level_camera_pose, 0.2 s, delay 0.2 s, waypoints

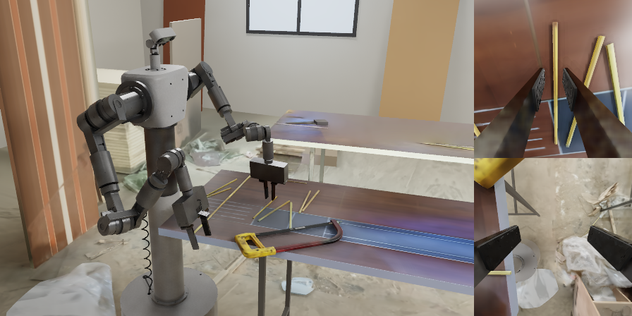R -127 808 1366, 25 96 -11, -35 -1 -94, 94. L 148 834 1782, 7 99 11, 87 0 -49, 24. Camera 867, 0 34 94, 100 0 0
R468702592525596489465499406094 L537708696507599511587500451024

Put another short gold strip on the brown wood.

R468702591525596489465499406094 L537711694507599512588500452024
